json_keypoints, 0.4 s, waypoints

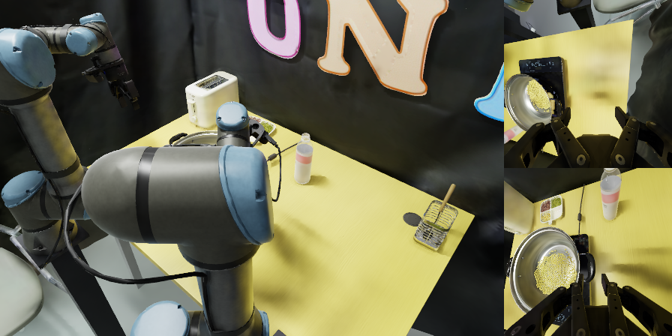R 475 -72 180, 33 25 -91, 0 -97 -26, 39. L 437 437 225, 1 -26 -97, 0 97 -26, 87. Camera -120 -666 912, 56 52 -65, 67 -75 -2
{"right": {"points": [434.5, -101.0, 289.1, 474.8, -42.9, 187.6, 474.7, -100.2, 172.1]}, "left": {"points": [435.7, 468.1, 341.0, 436.3, 488.4, 211.1, 436.7, 384.9, 239.2]}}

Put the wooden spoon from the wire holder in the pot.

{"right": {"points": [552.5, -159.8, 307.0, 600.5, -105.8, 206.7, 601.1, -164.1, 193.4]}, "left": {"points": [436.4, 468.3, 340.8, 436.8, 488.5, 210.9, 437.2, 385.1, 239.0]}}
